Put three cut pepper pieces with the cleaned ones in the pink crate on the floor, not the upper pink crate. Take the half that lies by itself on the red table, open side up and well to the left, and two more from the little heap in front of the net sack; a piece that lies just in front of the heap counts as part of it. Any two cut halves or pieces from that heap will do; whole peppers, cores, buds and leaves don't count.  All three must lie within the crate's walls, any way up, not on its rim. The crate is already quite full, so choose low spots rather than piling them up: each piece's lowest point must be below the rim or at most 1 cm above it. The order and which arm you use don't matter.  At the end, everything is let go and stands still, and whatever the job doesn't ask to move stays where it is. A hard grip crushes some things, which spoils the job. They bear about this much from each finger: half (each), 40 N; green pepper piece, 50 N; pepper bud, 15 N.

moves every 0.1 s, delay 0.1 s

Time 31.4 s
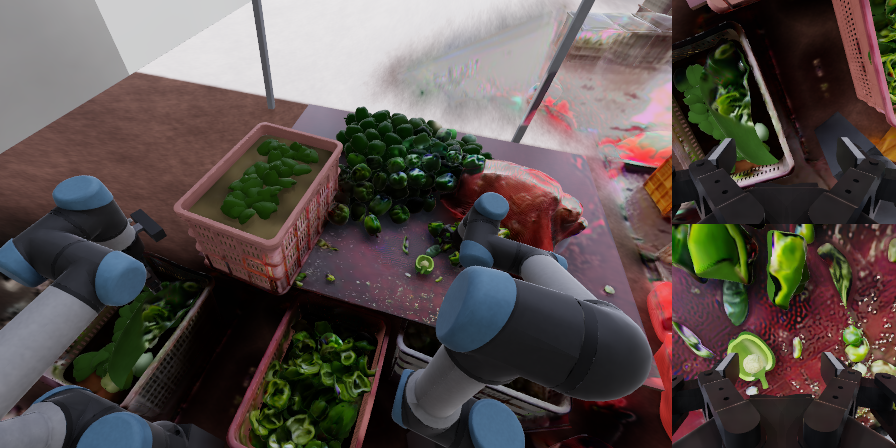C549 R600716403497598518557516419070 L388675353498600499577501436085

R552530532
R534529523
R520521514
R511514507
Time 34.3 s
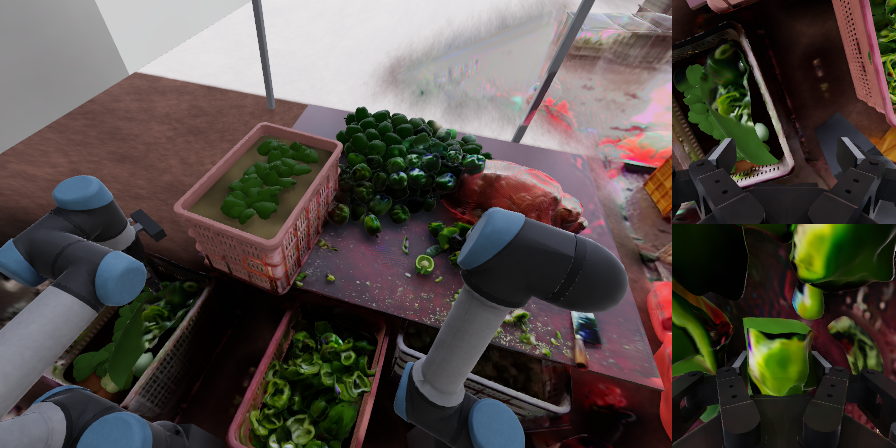C549 R616743417497598519558518420047 L388675353498600499577501436085

R499501499500500500460
R500500499500500500460
R500500500500500500460
hold
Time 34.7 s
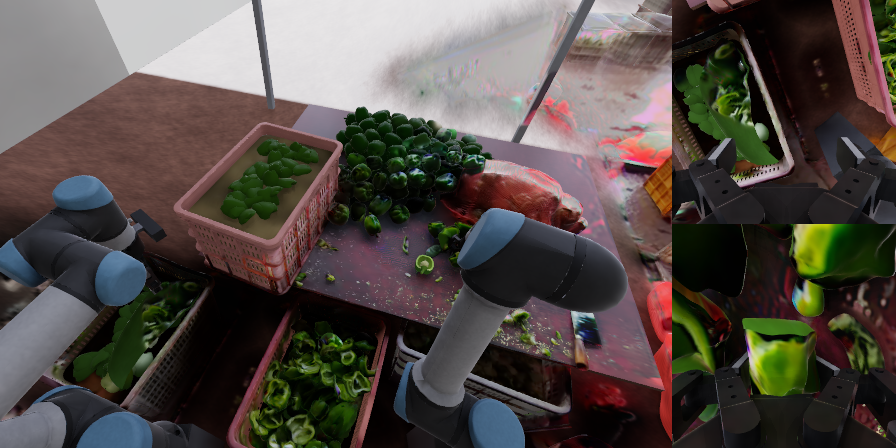C549 R616743416497598519558517420044 L388675353498600499577501436085

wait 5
R500496499
R500492498
R500486497
R499481495
R500484496
R500487497
R500492498
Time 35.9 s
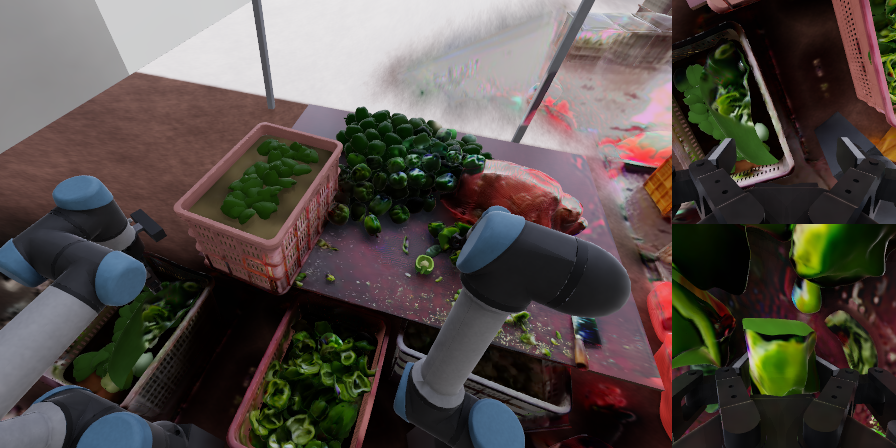C549 R615740416497598519558517420044 L388675353498600499577501436085

R500495499
R500497499
R501498499
hold
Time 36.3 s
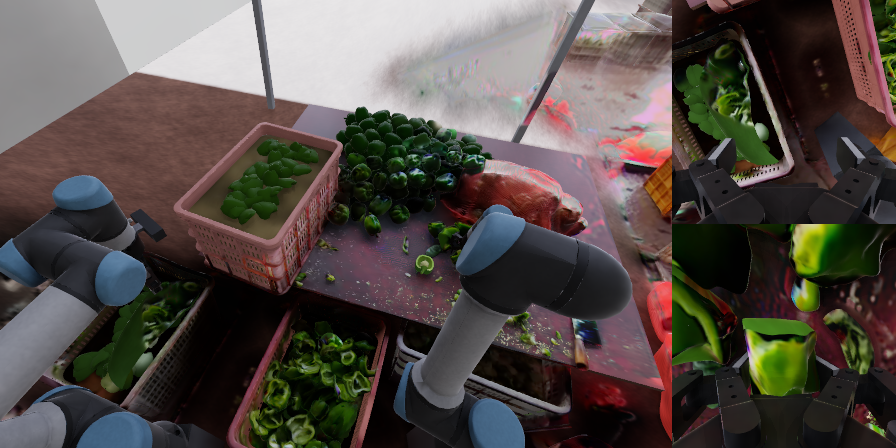C549 R615739415497598519558517420044 L388675353498600499577501436085

hold
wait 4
R500493499
R500486498
R498470492
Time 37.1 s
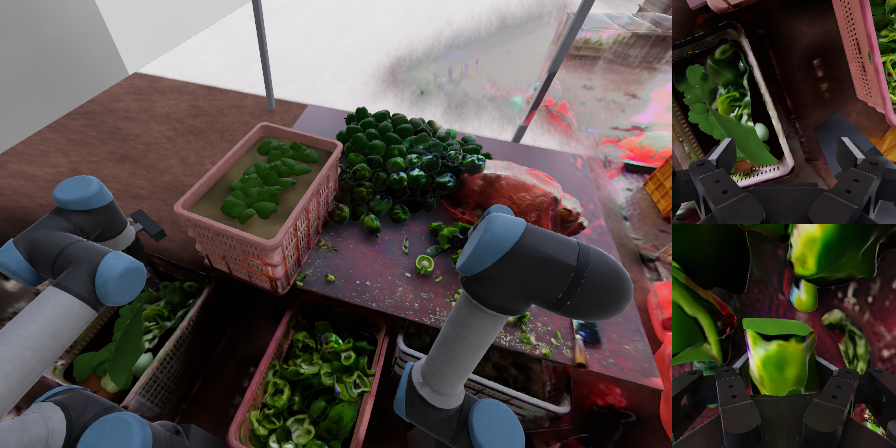C549 R616738415497598519558517420044 L388675353498600499577501436085

R496456487
R481450473
R466448459
R447458445
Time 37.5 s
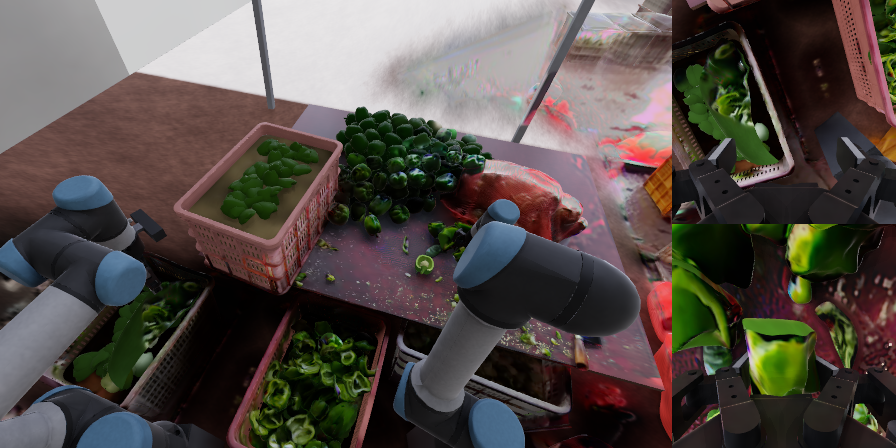C549 R614729411497598519558517420044 L388675353498600499577501436085

R433468435
R423481429
R418490426
R415496424
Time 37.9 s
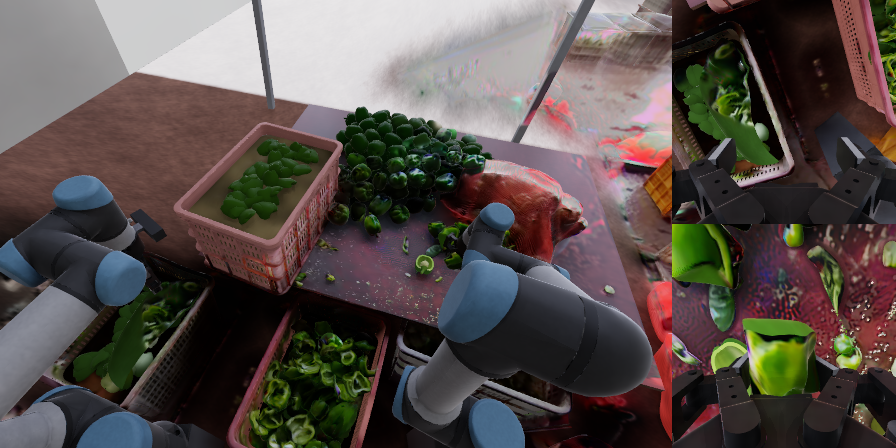C549 R599720397497598519558518420044 L388675353498600499577501436085

R414500423
R413502423
R413503423
R413504423
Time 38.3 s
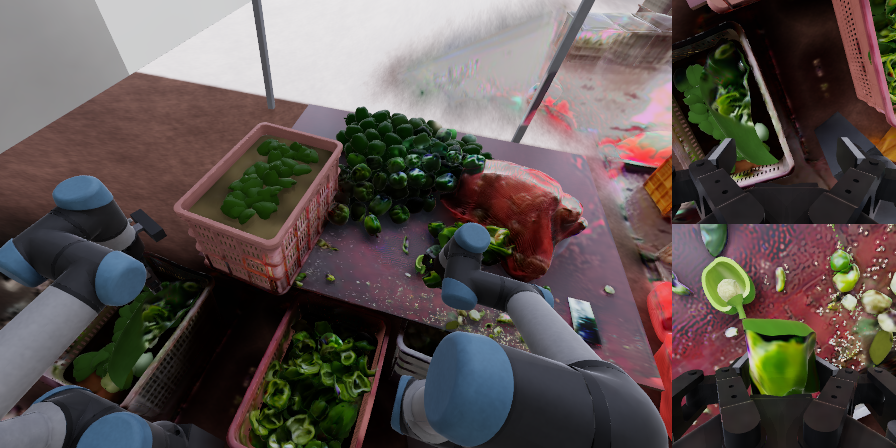C549 R581719382497598520558518420043 L388675353498600499577501436085

R413504423
R414504423
R414503423
R414503422
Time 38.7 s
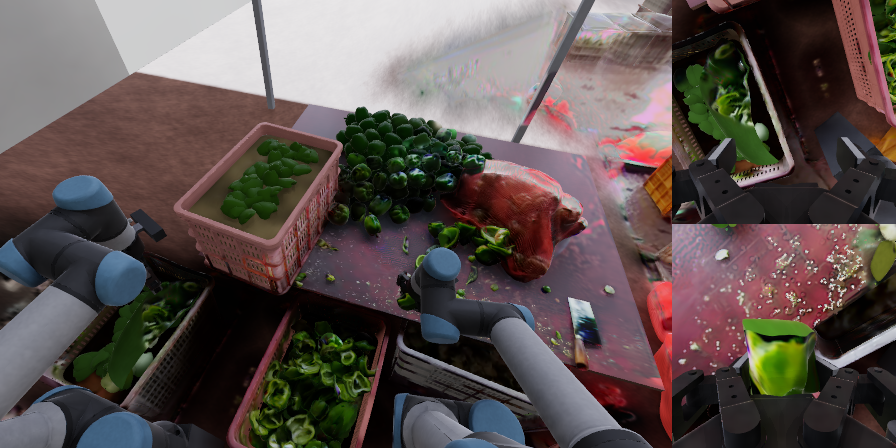C549 R556720362497598519558518420043 L388675353498600499577501436085

R414503422
R414504422
R414506422
R415510423
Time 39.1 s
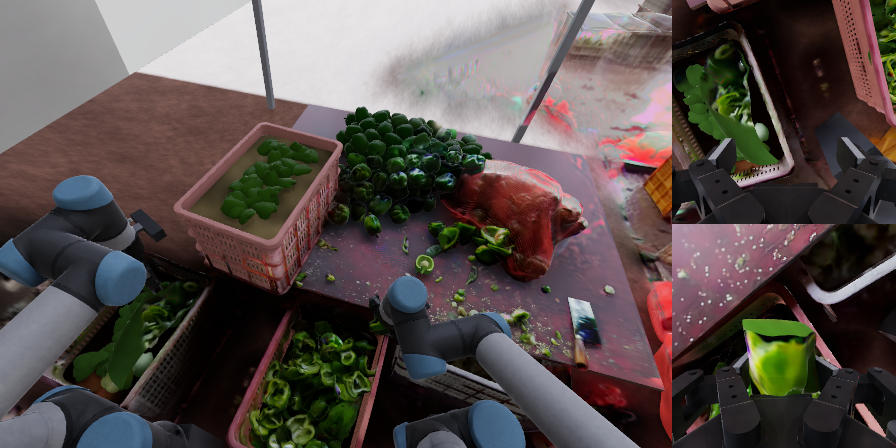C549 R535721343497598519558517420043 L388675353498600499577501436085

R415514424
R416522426
R416529427
R420542431
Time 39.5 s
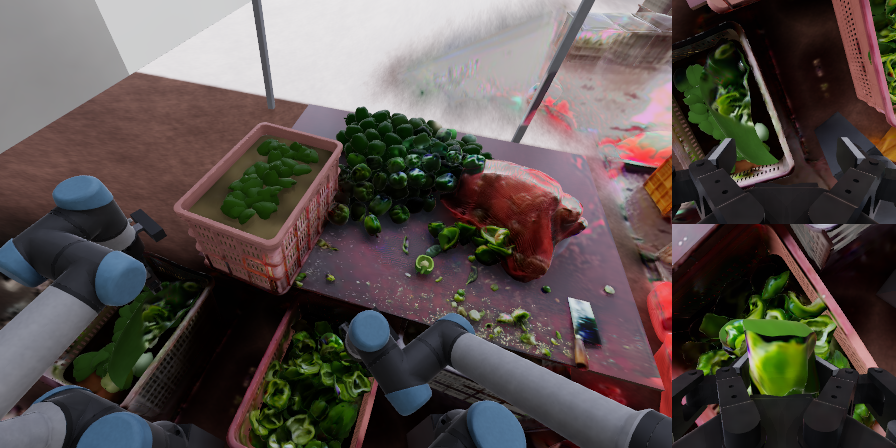C549 R514725325497598519558517420043 L388675353498600499577501436085

R423553435
R433569444
R442582451
R457587464
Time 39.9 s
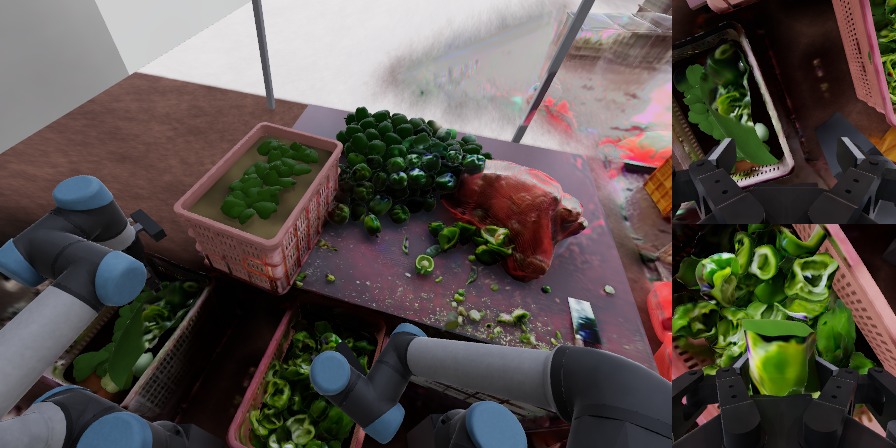C549 R496737310498598519558517420044 L388675353498600499577501436085

R469589474
R481578484
R489567491
R494551496
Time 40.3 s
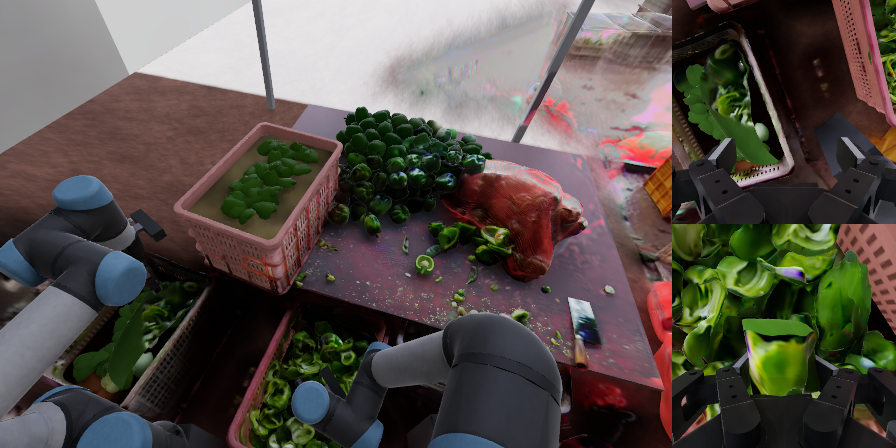C549 R488758303498598519558517420044 L388675353498600499577501436085

R496539498
R497526500
R498516500
R498509501500500500533
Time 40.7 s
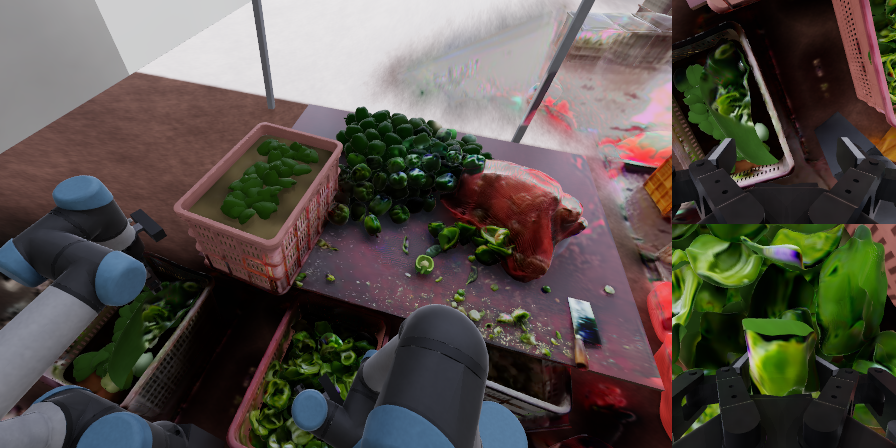C549 R487768302498598519558517420044 L388675353498600499577501436085

R498505501500500500533
R497503501500500500533
R497502501500500501533
R497501501500500501530
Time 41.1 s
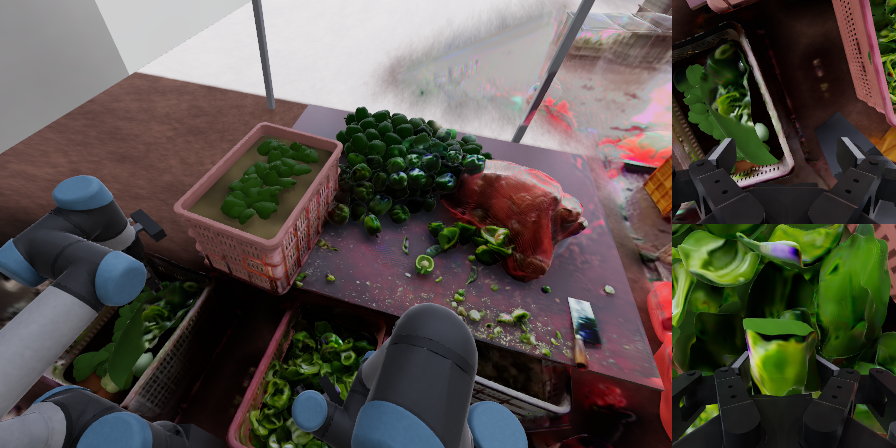C549 R487770302498598519558517420054 L388675353498600499577501436085

R498500500500500501514
hold
hold
hold
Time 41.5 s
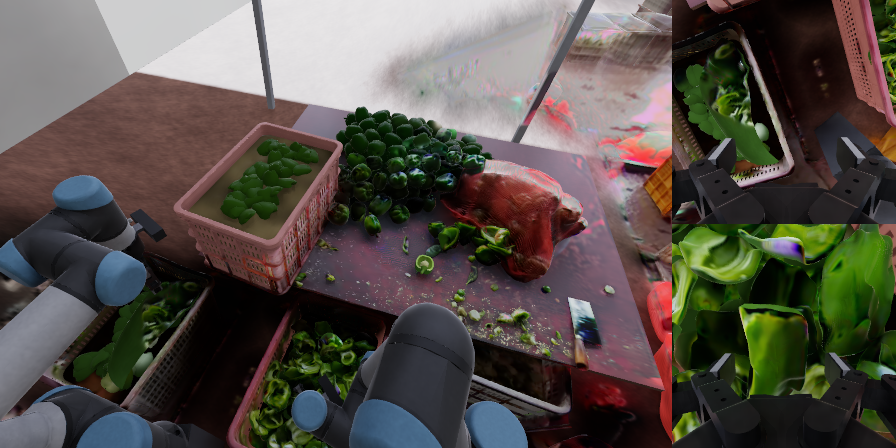C549 R486770302497598519558517420076 L388675353498600499577501436085

hold
R501493499
R501487498
R502467494500500499509
R503450490500500499509
R508428490500499499509
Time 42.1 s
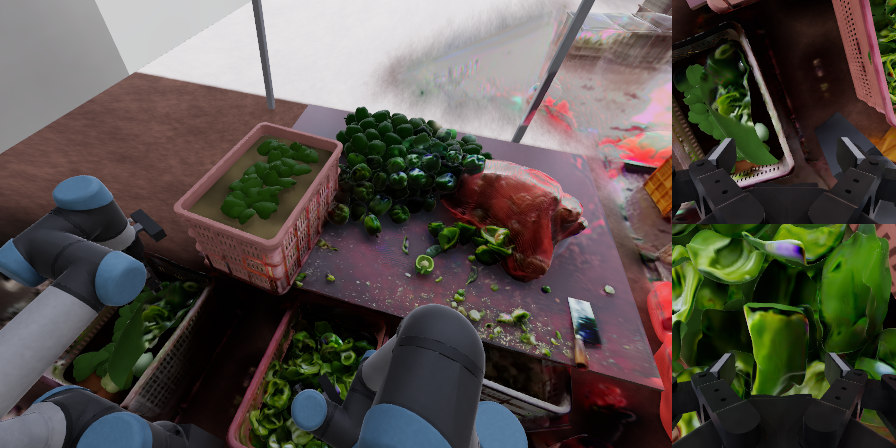C549 R486766302497598519558517420076 L388675353498600499577501436085

R512412492500498499509
R522403503499496499500
R531400513499494499500
R543408530498492499500
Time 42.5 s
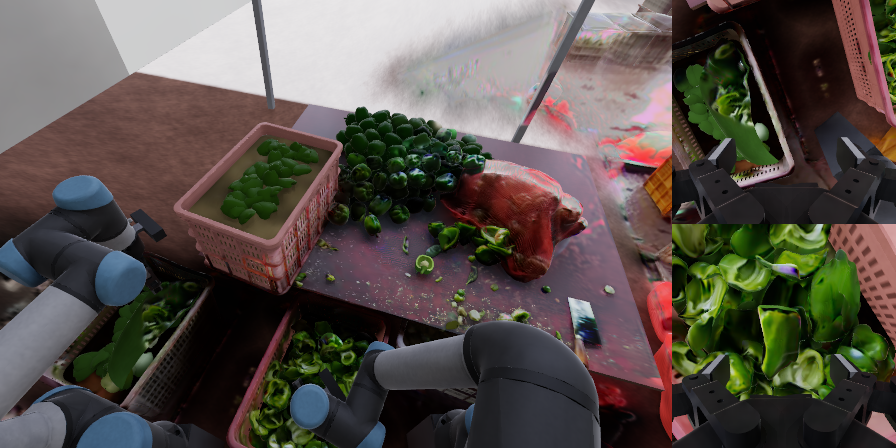C549 R488747300497598519559517421085 L388675353498600499577501436085

R553417543497490499500
R561434557497488498500
R567447567496487498500
R571463574496486498500
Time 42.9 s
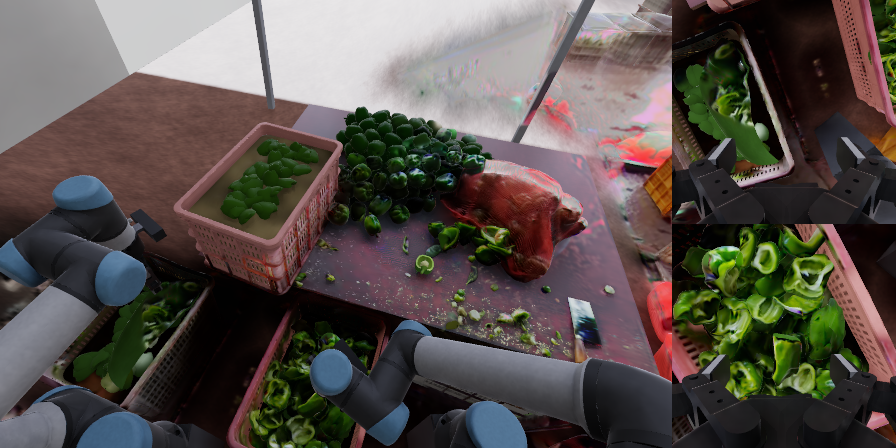C549 R500726310497599516565514425085 L388675353498600499577501436085

R572475579496486498500
R573485582496486498500
R573492584496486498500
R573496584496486498500
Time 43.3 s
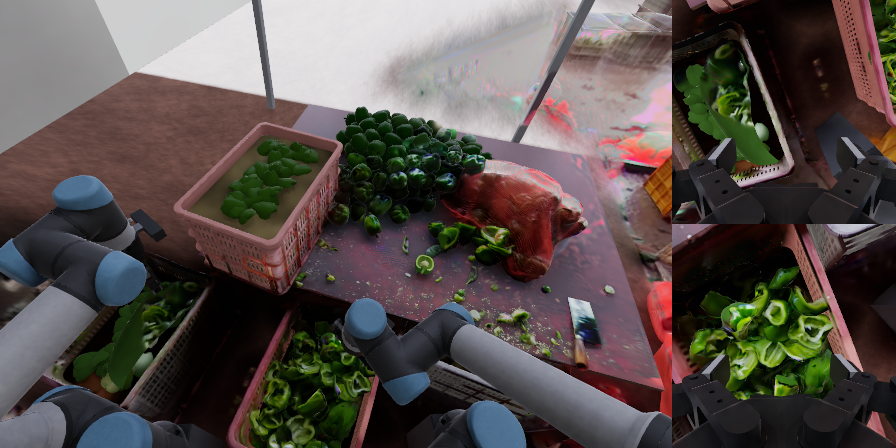C549 R516719330497599513574511433085 L388675353498600499577501436085

R573498586496485498500
R573498587496485498500
R573499587495485498500
R573499588495486498500
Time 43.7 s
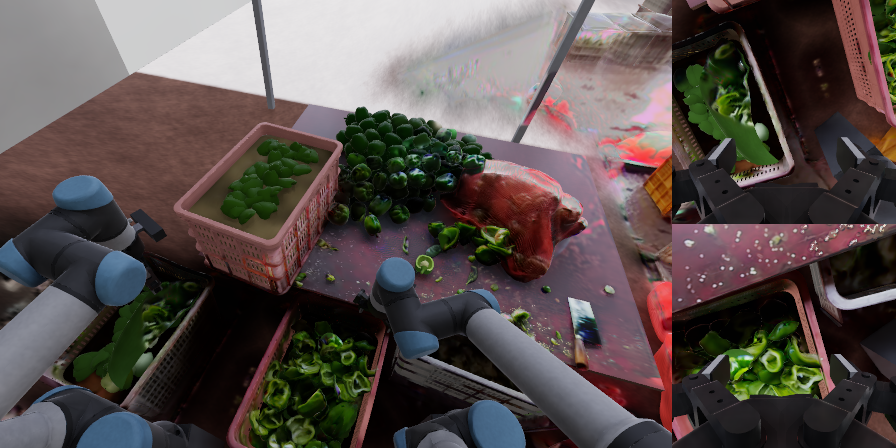C549 R534718350497600509581508442085 L388675353498600499577501436085

R572499588495486498500
R572500588496486498500
R572501588496486498500
R572504588496486498500
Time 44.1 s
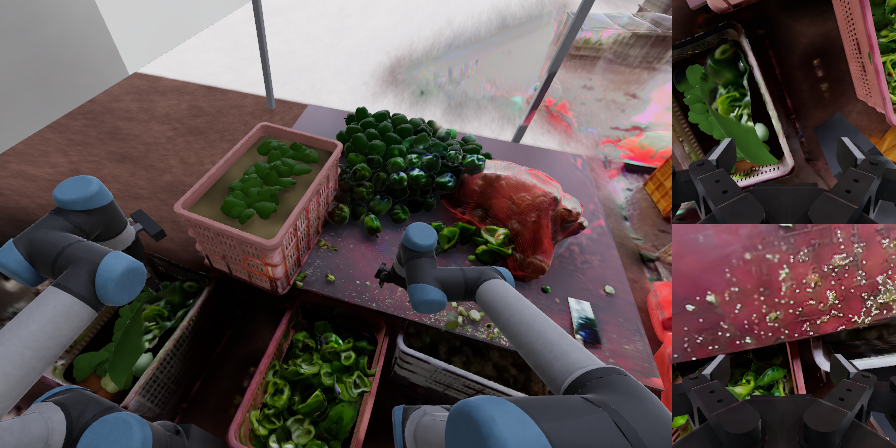C549 R551718372498600505588504452085 L388675353498600499577501436085

R572507588496487498500
R571513586496489498500
R569518585497491498500
R560525573498493499500
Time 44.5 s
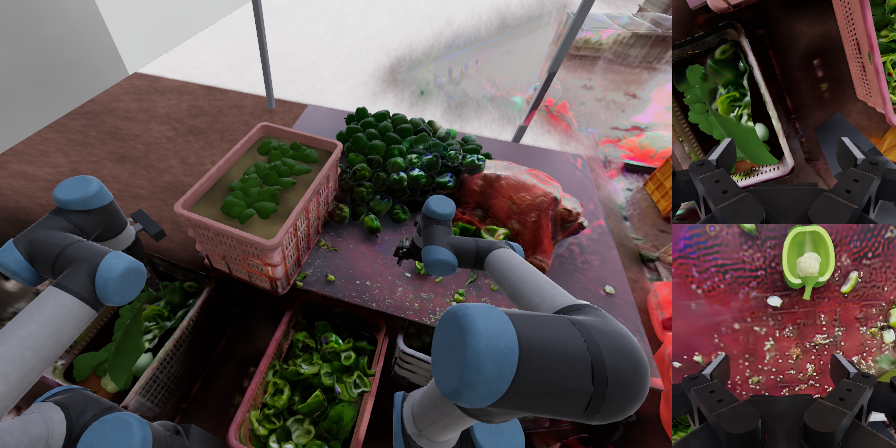C549 R566719390499600502592502461085 L388675353498600499577501436085

R551531562498496499500
R536531544
R524530528
R514522516
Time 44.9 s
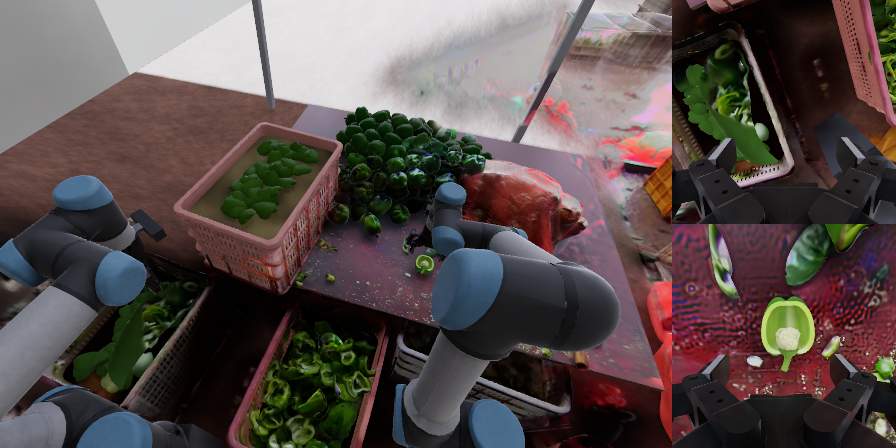C549 R581725408500600500594501466085 L388675353498600499577501436085

R508514508
R504508504
R503504502
R502501501
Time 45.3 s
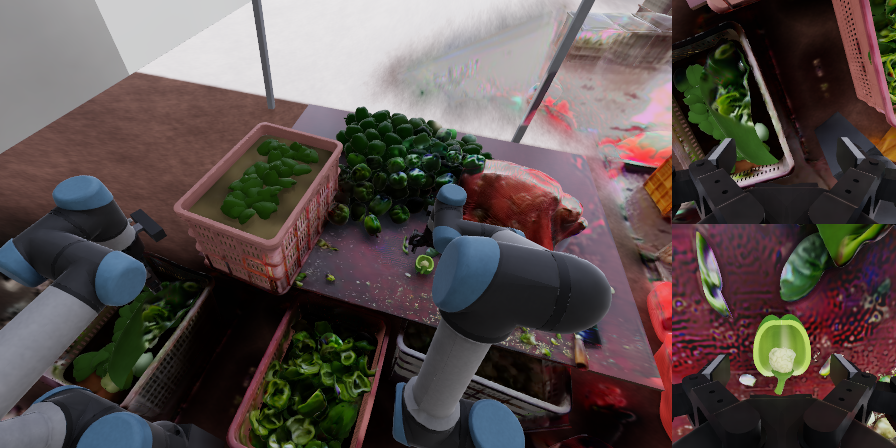C549 R583730411500600500594500466085 L388675353498600499577501436085

hold
hold
hold
hold
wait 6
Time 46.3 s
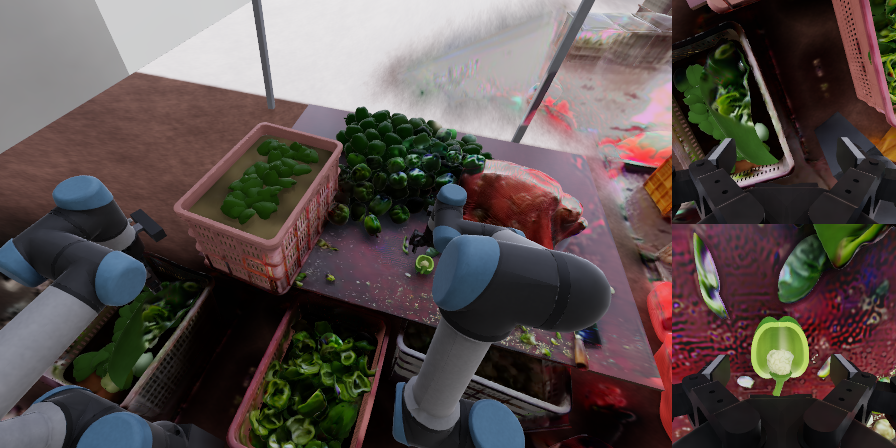C549 R584730411500600500594500466085 L388675353498600499577501436085

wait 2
R499506500
R499510500
R499523499
R499534498
R499539497
R500540497
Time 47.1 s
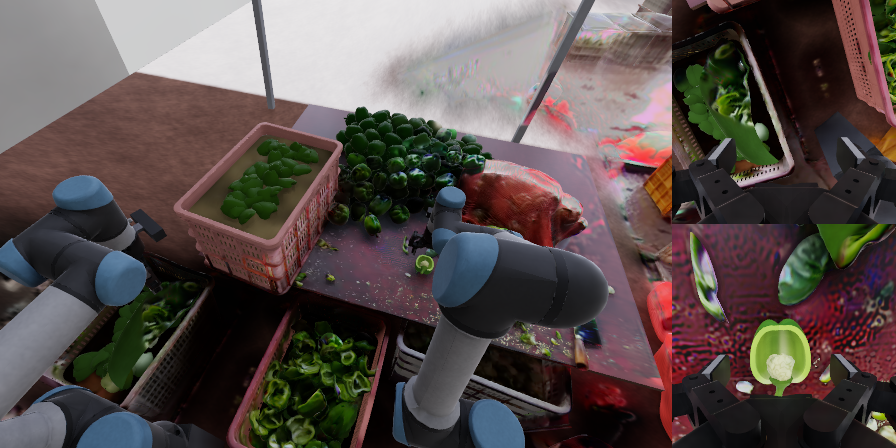C549 R584733412500600500594500466085 L388675353498600499577501436085

R500534497
R500529497
R500520497
R500513497
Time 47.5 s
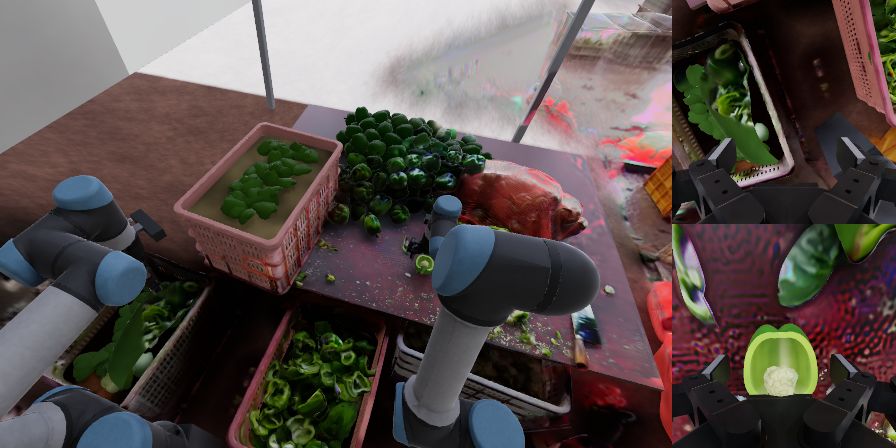C549 R584741411500600500594500466085 L388675353498600499577501436085

R500509497500500500460
R500506498500500500460
R500505498500500500460
R500504498
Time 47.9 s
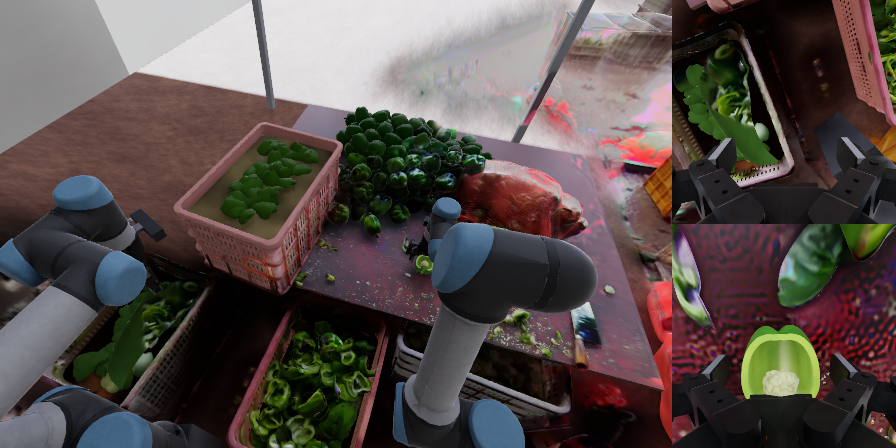C549 R584743411500600501594500466085 L388675353498600499577501436085

R500504498499500500460
R500503498499500500460
R500503498499500500460
R500503498499500500460
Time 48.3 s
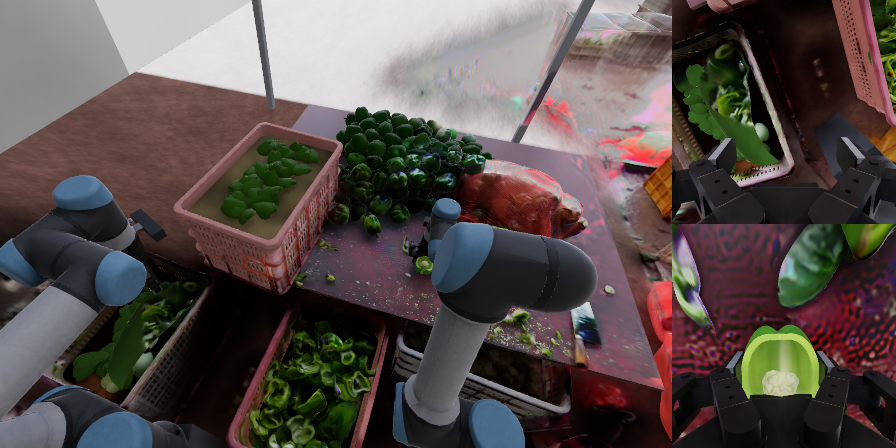C549 R584743411500600501594500466057 L388675353498600499577501436085

R500503498499500500460
R500503498
R500503498
R500503498
R500503498
R500503498
R500503498
R500499498
R500495498
R500489498
R500483498
R500484499
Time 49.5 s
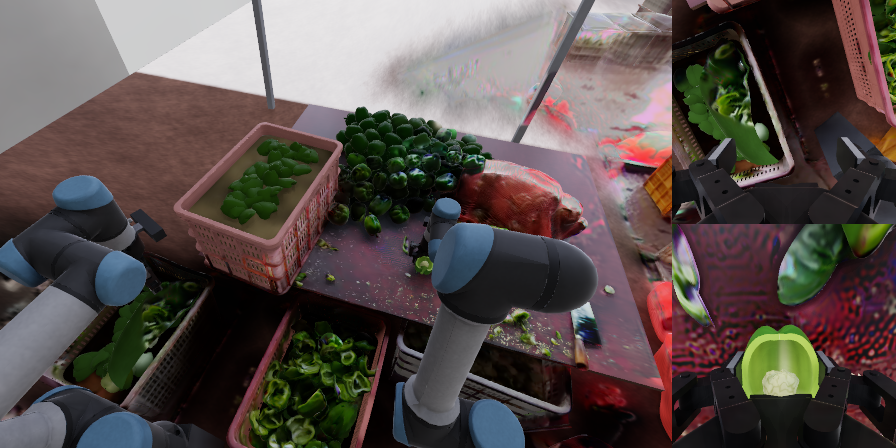C549 R584742411500600500594500466057 L388675353498600499577501436085

R500487500
R501491501
R501494502
R501496502
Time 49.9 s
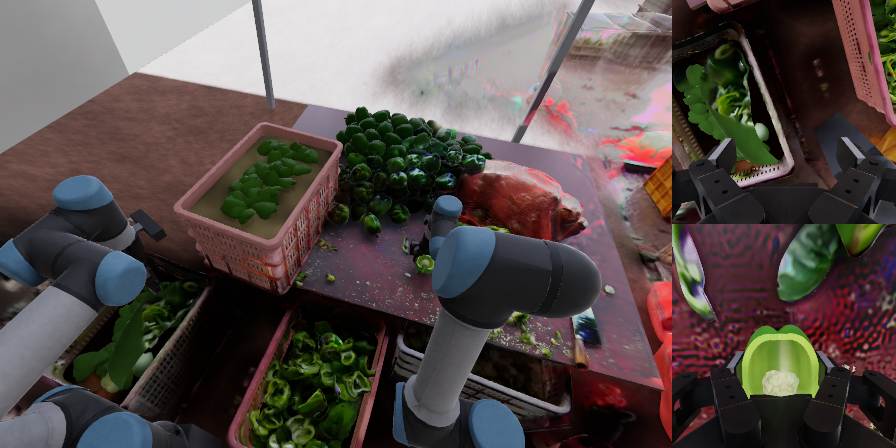C549 R584740410500600500594500466056 L388675353498600499577501436085

R501497502
hold
hold
hold
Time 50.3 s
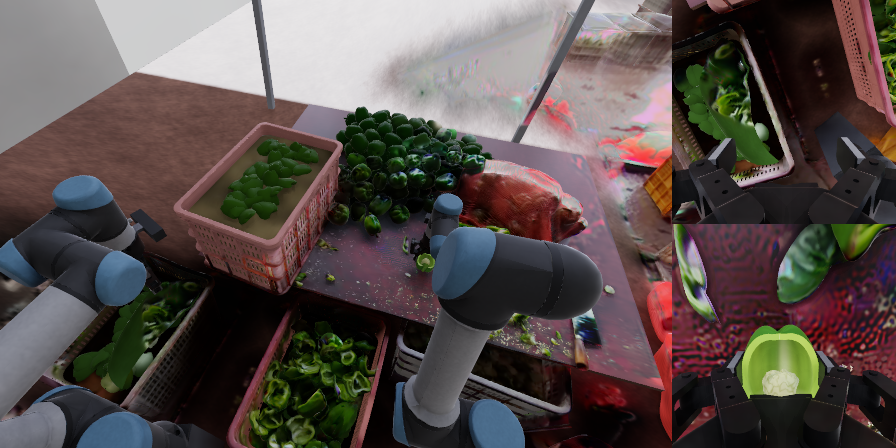C549 R584739411500600500594500466056 L388675353498600499577501436085

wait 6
R499502499
R499495499
R499488499
R496473495
R492458492
R477452478
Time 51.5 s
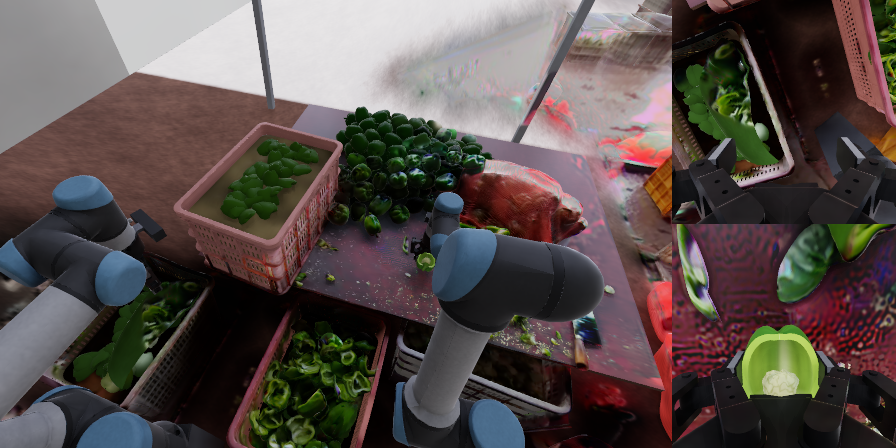C549 R584736410500600500594500466056 L388675353498600499577501436085

R462450464
R446459448
R434469435500501500490
R426481427500502500490
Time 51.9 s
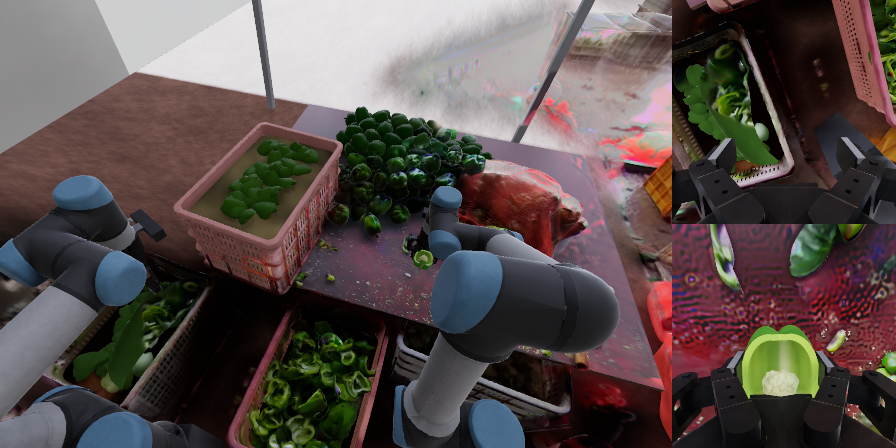C549 R576725404500600500594500466056 L388675353498600499577501436085

R422489422500503500490
R421495420500504500490
R420499419500505500490
R420501418500506500490
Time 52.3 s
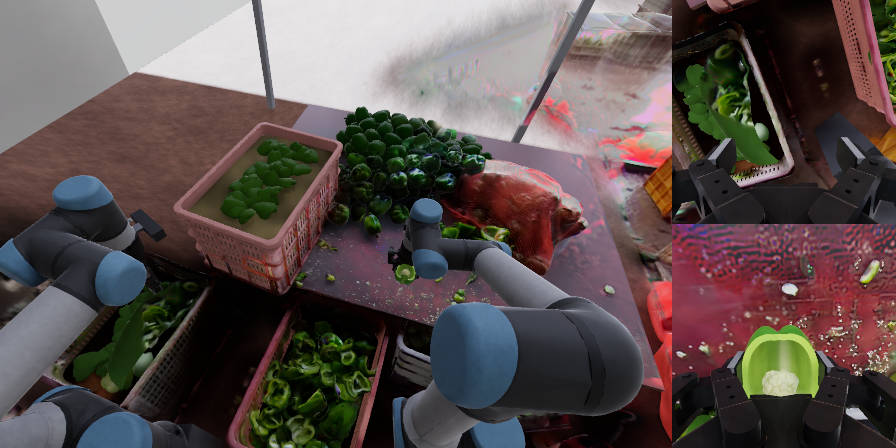C549 R557721386500600501593500464056 L388675353498600499577501436085

R420502418500506500490
R421503418500506500490
R421503418500506500490
R421503418500506500490
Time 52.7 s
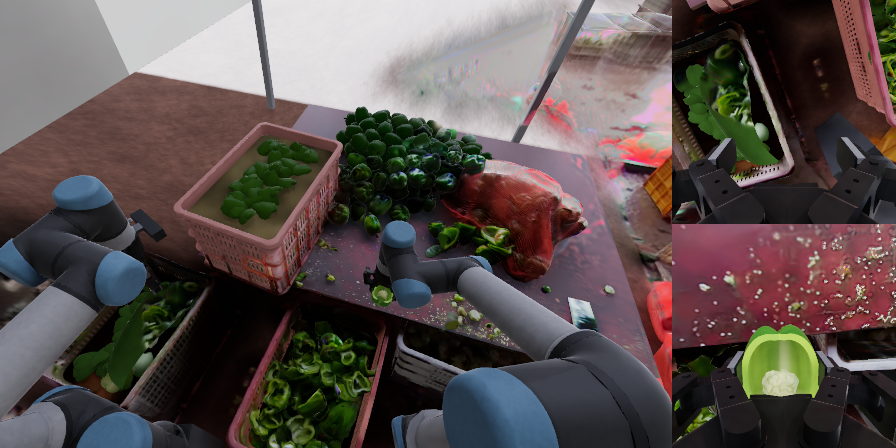C549 R538722368500600500591500459056 L388675353498600499577501436085

R421503418500506500490
R421502418500506500490
R421502418500506500490
R421504418500506500490
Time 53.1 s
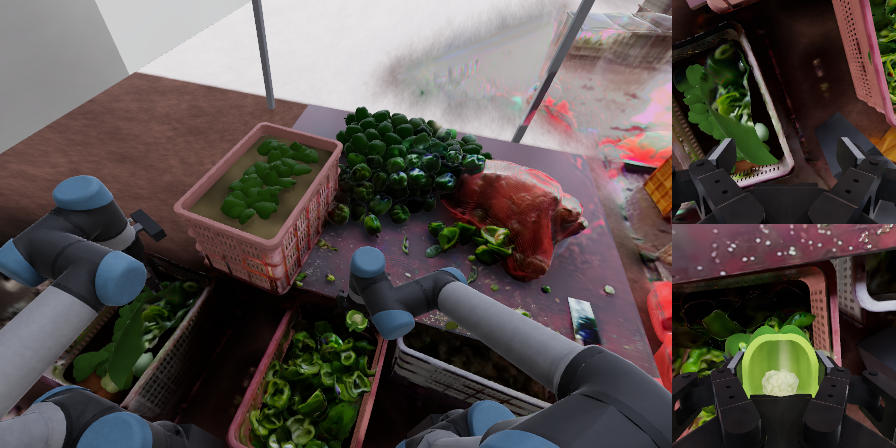C549 R518723349500600500589500455056 L388675353498600499577501436085

R421506418500506500490
R421511420500506500490
R421514421500506500490
R422523422500506500490
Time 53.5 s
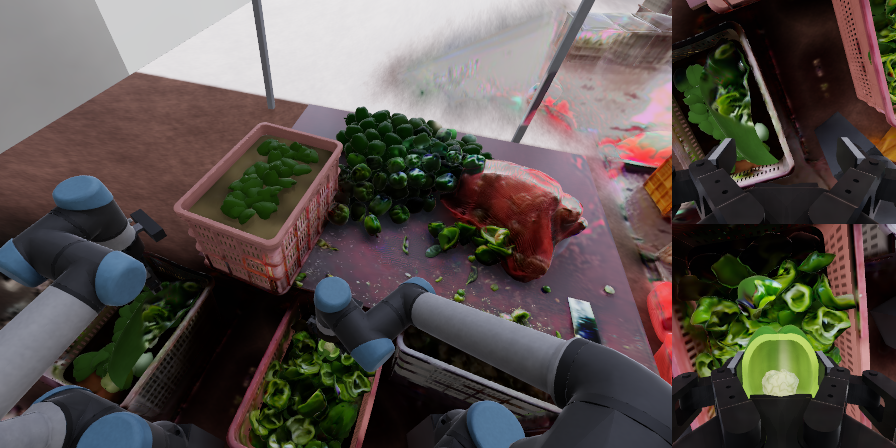C549 R501724332500600500587500451056 L388675353498600499577501436085

R424530423500506500490
R428542427500505500490
R431553431500505500490
R441568440500504501490
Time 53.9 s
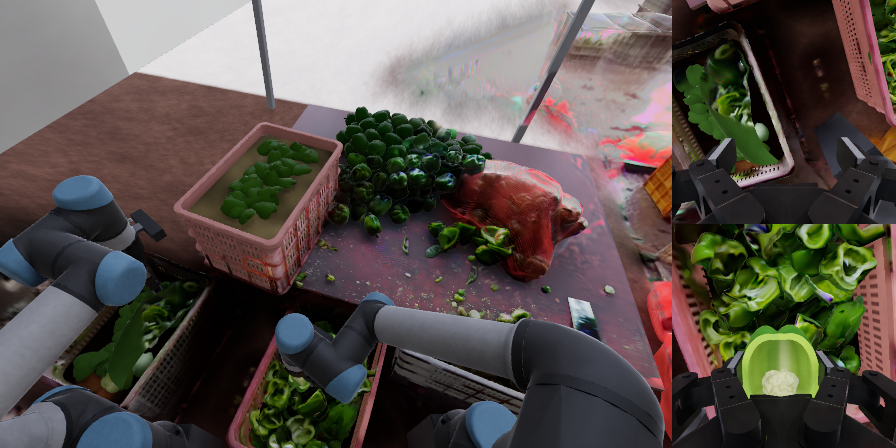C549 R480731312501600500584500446056 L388675353498600499577501436085

R449580448500503501490
R462584462
R473584473
R484573483
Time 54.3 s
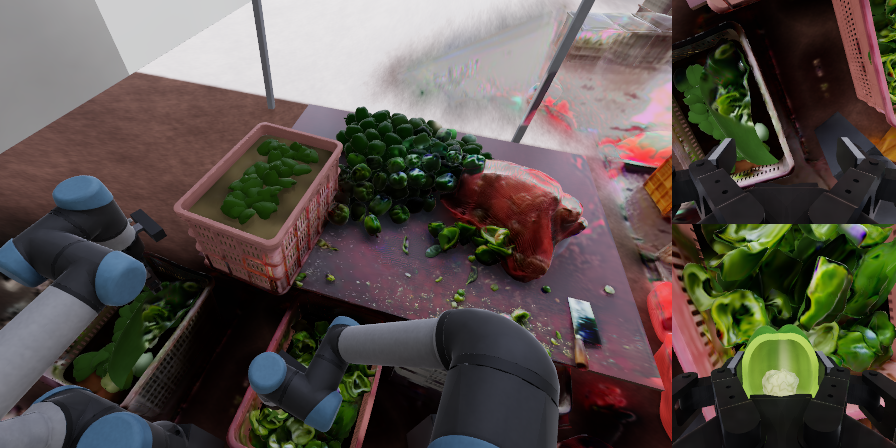C549 R467749300500600500583500444056 L388675353498600499577501436085

R491562490
R495548494
R498537496
R499525497
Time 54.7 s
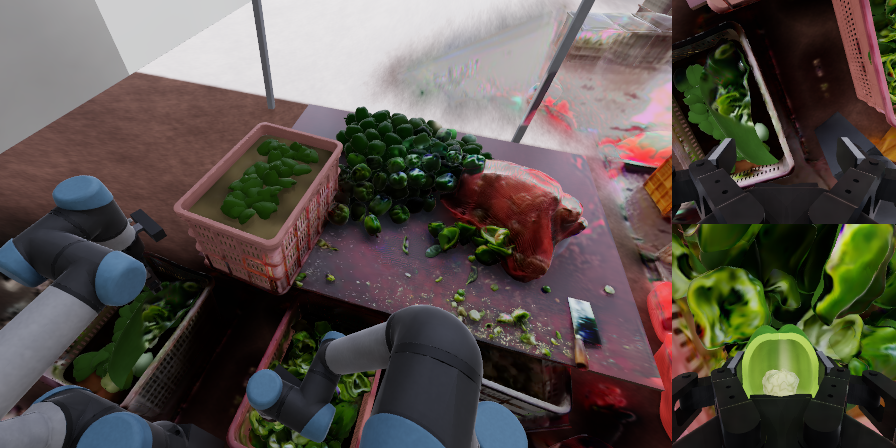C549 R464765297500600500582500443056 L388675353498600499577501436085

R500515497
R500509498500500500522
R500505498500500499522
R501503498500500499522
